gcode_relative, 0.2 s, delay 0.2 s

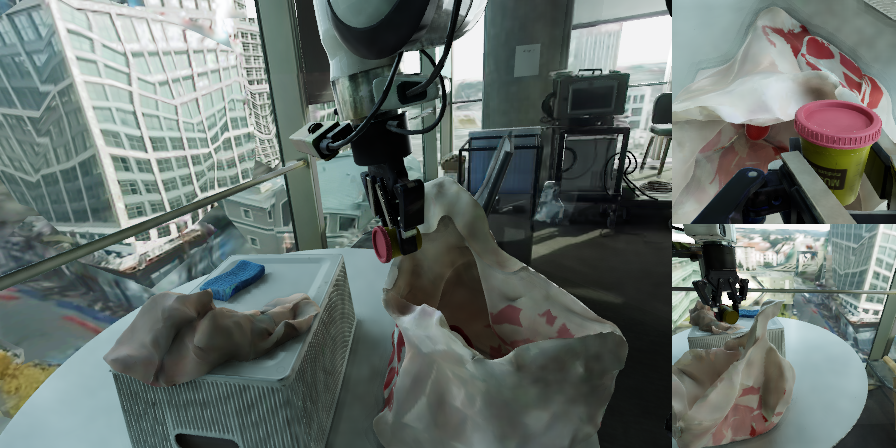R 500 116 276, -8 -10 -99, 95 -31 -5, 46. Camera 168 424 470, 80 -50 -34, -56 -82 -11

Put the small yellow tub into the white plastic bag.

G91 G1 X-19.0 Y-11.7 Z-16.7 A-1.2 B0.7 C2.7 S5.8
